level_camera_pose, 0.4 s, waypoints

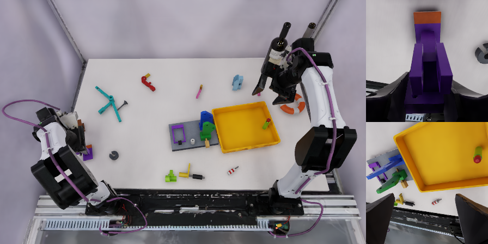R 283 736 519, -30 89 35, 89 39 -24, 84. L -435 886 366, -5 97 24, 97 -1 24, 36. Camera 970, -2 87 49, 100 3 0
R571684380470589535589539476084 L391722341495597524597499524036

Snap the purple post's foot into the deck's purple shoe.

R571684380470589534589539476084 L421706366507599514598490518000
